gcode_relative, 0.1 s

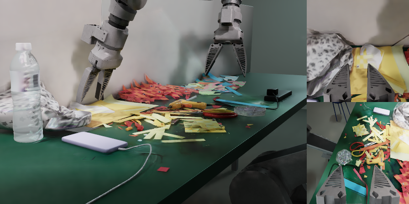R 428 -107 122, -9 36 -93, 97 26 0, 119. L 711 265 66, 46 1 -89, 2 -100 0, 71. Camera -28 1022 239, 55 -82 -18, -83 -55 0

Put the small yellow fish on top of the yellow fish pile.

T1 G91 G1 X0.0 Y0.0 Z0.0 A0.0 B0.0 C0.0 S119.9
T2 G91 G1 X4.4 Y-2.8 Z-6.2 A0.0 B0.0 C0.0 S70.7
